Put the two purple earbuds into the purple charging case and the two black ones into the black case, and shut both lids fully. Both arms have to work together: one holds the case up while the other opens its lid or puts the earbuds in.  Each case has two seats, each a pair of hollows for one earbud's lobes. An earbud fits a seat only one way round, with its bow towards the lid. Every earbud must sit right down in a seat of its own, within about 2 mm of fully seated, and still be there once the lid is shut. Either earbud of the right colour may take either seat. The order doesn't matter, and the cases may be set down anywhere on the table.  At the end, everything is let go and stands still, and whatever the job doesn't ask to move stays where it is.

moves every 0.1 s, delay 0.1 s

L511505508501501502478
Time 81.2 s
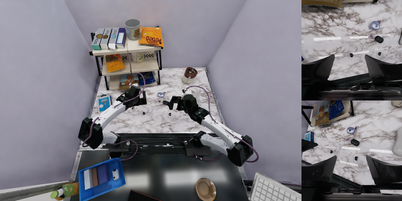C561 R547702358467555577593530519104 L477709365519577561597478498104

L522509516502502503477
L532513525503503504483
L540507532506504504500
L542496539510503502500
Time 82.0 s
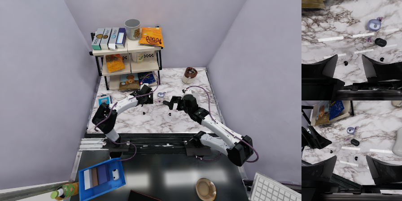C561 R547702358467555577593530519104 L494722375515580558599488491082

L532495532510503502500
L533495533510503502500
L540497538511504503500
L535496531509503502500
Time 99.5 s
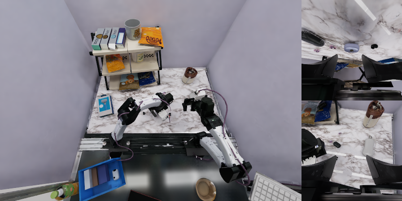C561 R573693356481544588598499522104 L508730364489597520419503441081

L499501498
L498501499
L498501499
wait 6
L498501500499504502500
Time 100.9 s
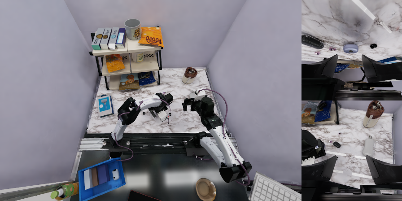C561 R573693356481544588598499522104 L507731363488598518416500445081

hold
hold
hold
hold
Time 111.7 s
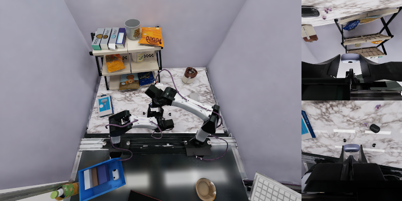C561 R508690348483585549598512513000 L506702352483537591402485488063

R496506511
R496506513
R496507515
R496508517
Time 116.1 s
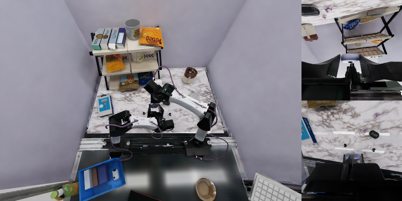C561 R507690355483585550599512512000 L506701352483536592402485488063

R505498479 L500504500
R504497487502501502500 L499505500
R503490495504502504500 L499505499
R501488497505502506500 L499505499
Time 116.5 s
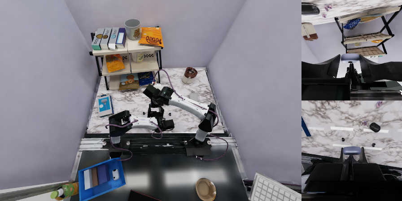C561 R508694348486588545599508514000 L506701352483536592402485488063

R500487498506502506500 L499505499
R499490497506502506500 L499505500
R497489500506501506500 L499505500
R496487503507502506500 L499505499
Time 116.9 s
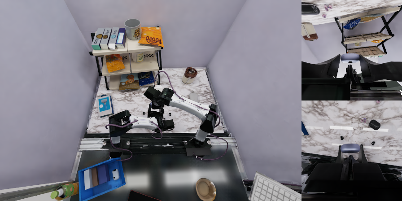C561 R509695346487589544599507514000 L506701352483536592402485488063

R495484506507502507500 L499505499
R495483506507502507500 L499504500
R495483506507502507500 L499503500
R496483506507502507500 L499502500
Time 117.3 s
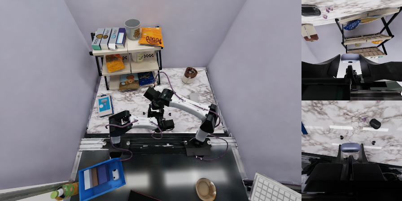C561 R509695346487589545599508514000 L506702352484538591402485488063

R497485506507501506500 L499501500
R498489505506501504500
R499495504504501501500
R499501503
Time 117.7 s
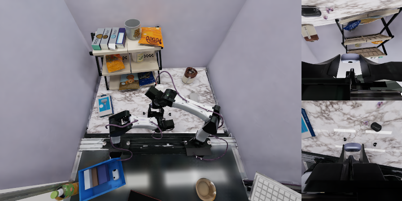C561 R508690347481584550598514513000 L506702352484538591402485488063

R500504502
R501504501
R500504500
R500505500
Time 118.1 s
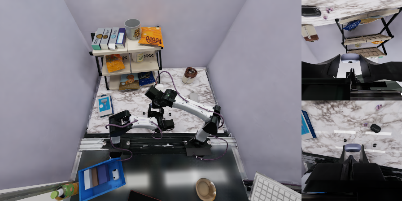C561 R508690347482584551598513513000 L506702352484538591402485488063

R500504500
R500504500
R500504500
R500503500
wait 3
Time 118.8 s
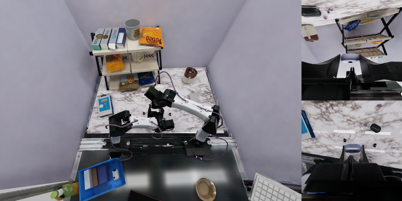C561 R508692348483585550598512513000 L506702352484538591402485488063

hold
R502501501499500500500
R502502503498500500500
R502502506
R500503508
R499503510
R498501511
R496498511
R495496512
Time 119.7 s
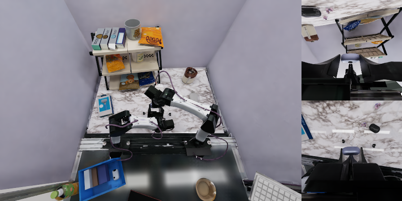C561 R508694350485586549599511511000 L506702352483538591402485488063

R495496514
R495497515
R496497514
R497498515
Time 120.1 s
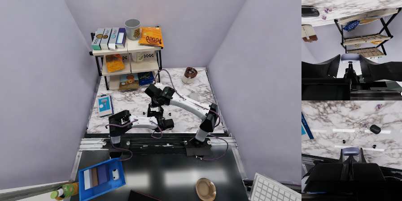C561 R507693352484586548598512513000 L505702353482538591402485487063

R497499516 L502499498
R497499515 L502499499
R497501516 L502499499
R496502515 L502498499
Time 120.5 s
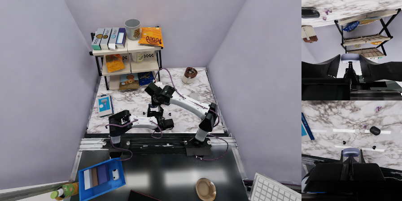C561 R507693354483586548598512512000 L505703353482539590402485487063

R497503513 L501498499
R497503511 L501497499
R497503508 L501497499
R497503506 L500497500
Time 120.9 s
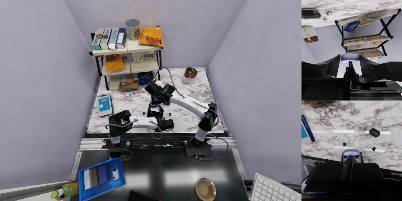C561 R507693356484586549599512512000 L506703352483539591402485488063

R497500505 L499498502
R497498504 L499499502
R497498504 L499499502
R497498502 L499500502
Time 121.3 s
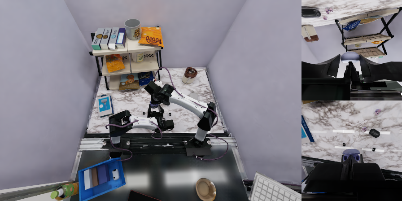C561 R507694357484586549599512512000 L506702352483538591402485488063

R498498501 L499500502
hold
hold
hold
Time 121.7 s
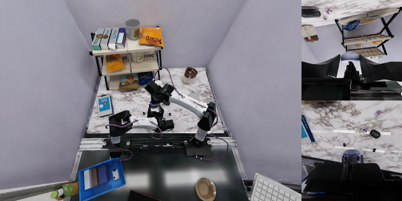C561 R507694357483586549598512513000 L506702352483538591402485488063

R501489496500501500538
R503480493500501500538
R505473496499502499532
R508474499496503498500
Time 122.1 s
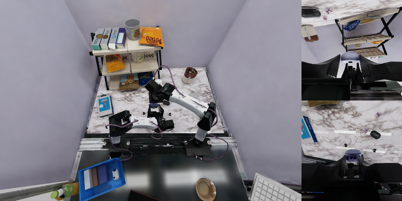C561 R506688358480584550598515514038 L506702352483538591402485488063

R510486513492505496500
R512500525487507495500
R514511526486507494500
R516524523484506493500
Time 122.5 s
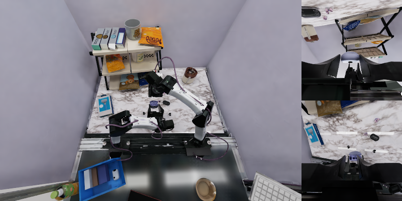C561 R506682368482586548598517506038 L506702352483538591402485488063

R516531516483505494500
R514531515483505495500
R514537514483505495500
R515541511483506495500
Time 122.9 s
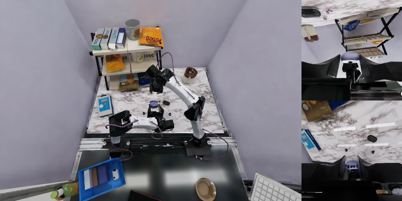C561 R509691377488592537599514497038 L506702352483538591402485488063

R515545505482505495500
R510532499486504497500
R510532499487504498500
R510533499487505498500
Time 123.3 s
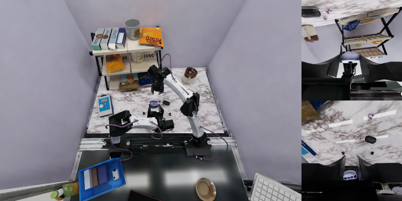C561 R512702380493596526599510491038 L506702352483538591402485488063

R512540501485506497500
R511538499486506496500
R511543499486506496500
R509537498487506497500
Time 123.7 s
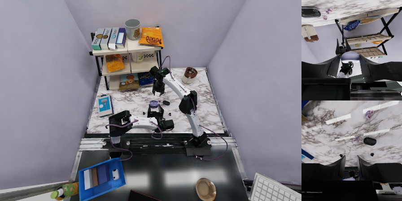C561 R515714383496599515599506485038 L506702352483538591402485488063

R509532497488506498500
R509533498488506498500
R507524497491505498500
R505518496493505499500
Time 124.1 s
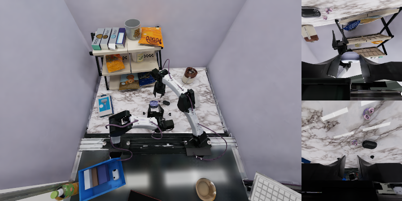C561 R518724384498600505598503481038 L506702352483538591402485488063

R503512496494504499500
R503512496494504499500
R504514495493504498500
R506515494493504498500
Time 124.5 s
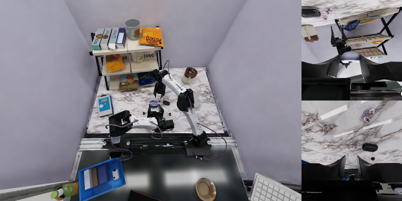C561 R518727386497600503598503480038 L506702352483538591402485488063

R505512494494504498500
R505510494494504498500
R505510494494504498500
R504510493494504498500
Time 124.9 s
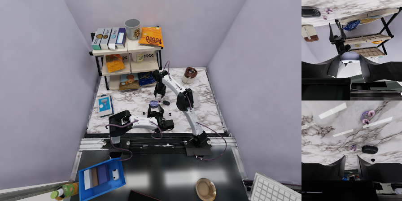C561 R519730386498600501598503478038 L506702352483538591402485488063

R504507493495504498500
R503503493496504498500
R502501493497503498500
R502501493497503498500
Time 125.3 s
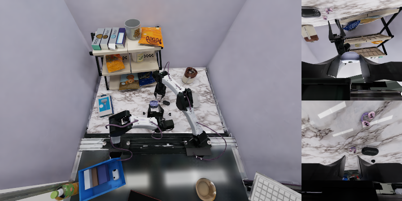C561 R519732386498600500597502478038 L506702352483538591402485488063

R502501493497503498500
R502501493497503499500
R502501493497502499500
R502501493497501499500
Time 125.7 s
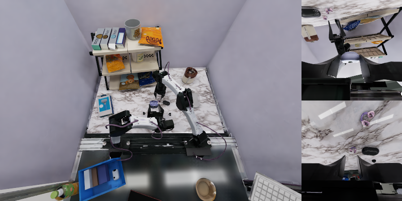C561 R519732386498600500597502475038 L506702352483538591402485488063

R503501494497500498500
R503501495
R502501496
hold
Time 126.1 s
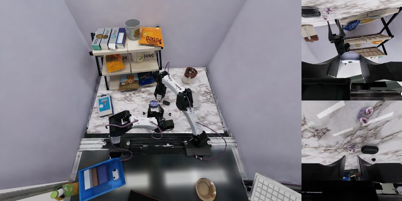C561 R520732385499600497597500474038 L506702352483538591402485488063

hold
hold
hold
hold
hold
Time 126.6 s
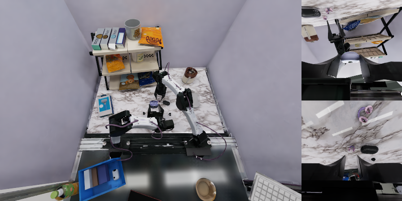C561 R520732384500600496597499475038 L506702352483538591402485488063

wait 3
R500506501
R499512501
R499512501
R499514501
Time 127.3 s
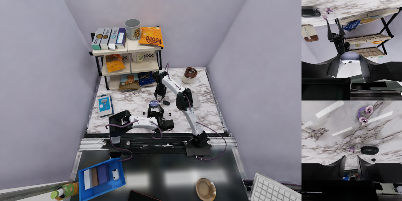C561 R520734384500600496597499475038 L506702352483538591402485488063

R499513502
R499515502502501501500
R499510502
R498507504503501502500
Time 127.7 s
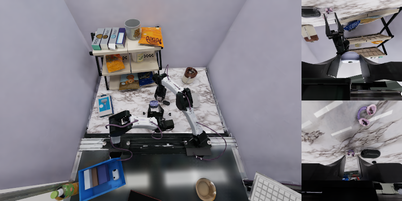C561 R521739383501600494597498475038 L506702352483538591402485488063

R497504505503501502500
R498505504503501502500
R498505503
R498505502
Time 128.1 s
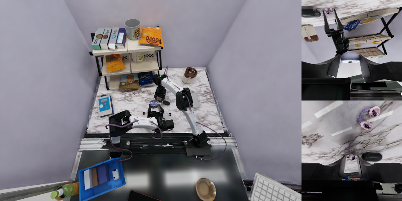C561 R521742384500600495597498474038 L506702352483538591402485488063

R498501502
R498500502
hold
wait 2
R499500502
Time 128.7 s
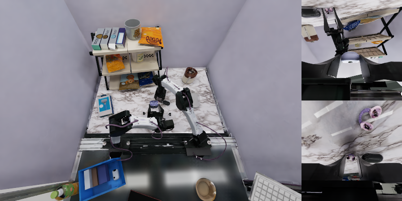C561 R521742384500600495597498474038 L506702352483538591402485488063

R499500502
hold
R499498504501500501495
R500495506501500501495
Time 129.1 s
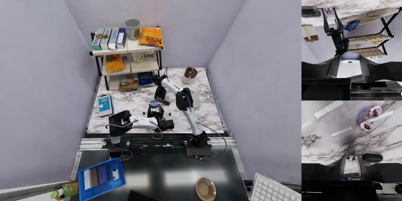C561 R520742384500600496597499474037 L506702352483538591402485488063

R500495506501500501492
R500496505501500501492
R502499502500500500492
R503500500499500499492
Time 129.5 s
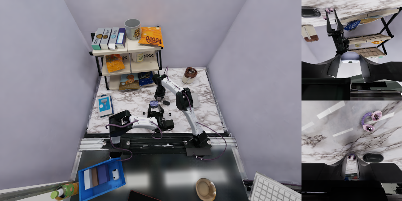C561 R519741385499600498597501474028 L506702352483538591402485488063

R503500500499500499492
R503500500499500499495
R502500501499500500495
R502500501500500500506
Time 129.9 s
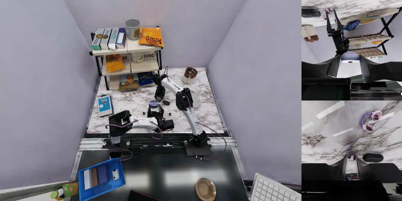C561 R520741385499600497597500474027 L506702352483538591402485488063

R502500501
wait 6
R500492499
R500484499
R501469496504498501500
R501454494508496502500
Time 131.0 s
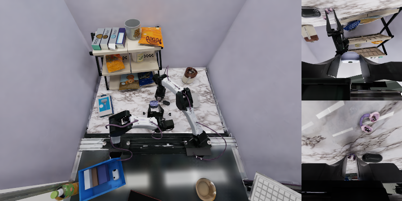C561 R520740385500600496597499474027 L506702352483538591402485488063

R502436490515494503500
R500419490523492505500
R497430497522493506500
R493430497525492507500
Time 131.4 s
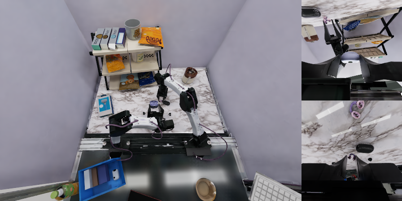C561 R524725380499600506598502479027 L506702352483538591402485488063

R493436495525491507500
R497437486526490505500
R496426485529489506500
R493419485532488509500
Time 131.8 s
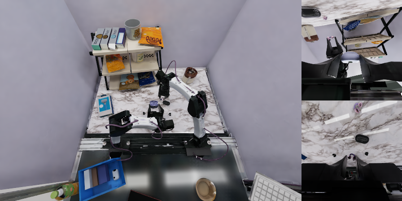C561 R525712375494598521599508487027 L506702352483538591402485488063

R491419484533488509500
R488431478532489508500
R483441473531489507500
R477456471529490507500
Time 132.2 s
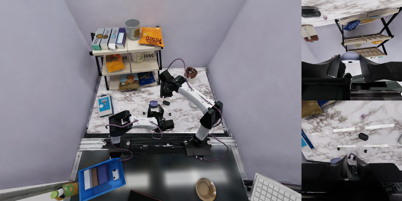C561 R523689365482586547598517505027 L506702352483538591402485488063

R474464473528492508500
R477470484524495508500
R477477490521497508500
R478480495519499509500
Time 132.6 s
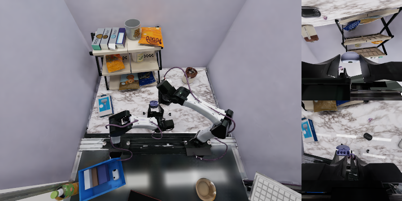C561 R518684354474576559596517520027 L506702352483538591402485488063

R479485494517499508500
R482488498514500508500
R485488505511501509500
R489489510509503509500
